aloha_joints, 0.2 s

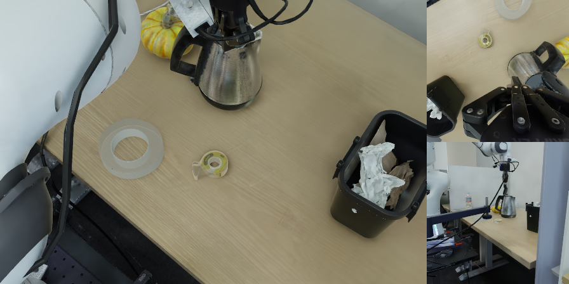R joints 76 -23 -75 -119 -24 113 36, 531 -59 267, 0 1 -100, 44 90 1, 0. Camera 67 -395 965, 38 30 -88, 62 -78 0
[1.325, -0.404, -1.308, -2.072, -0.411, 1.976, 0.631, 0.00]

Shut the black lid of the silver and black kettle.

[1.449, -0.308, -1.348, -2.024, -0.321, 1.972, 0.722, 0.00]
